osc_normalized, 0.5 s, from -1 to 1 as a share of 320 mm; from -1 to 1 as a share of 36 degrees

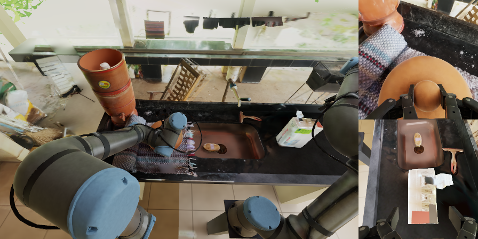R 454 -769 275, -2 47 -88, 100 -6 -6, 88. L 446 114 139, 49 29 -82, 50 -86 -1, 44. Camera -97 21 894, 63 0 -78, 2 -100 2

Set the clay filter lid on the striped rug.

[0.000, 0.000, 0.000, 0.000, 0.000, 0.000, -1.00, 0.000, 0.000, -0.052, 0.000, 0.000, 0.000, 0.93]
